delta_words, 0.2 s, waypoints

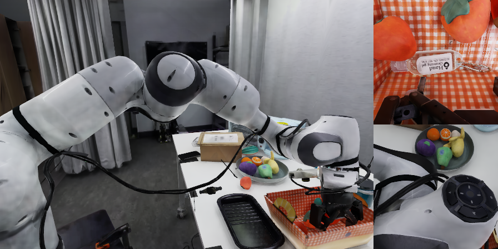R 405 463 421, 2 98 -17, 98 1 18, 88. Camera 508, -1 26 96, 100 4 0

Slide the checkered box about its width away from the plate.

R left 5 up 3 away 4 tipaway 2
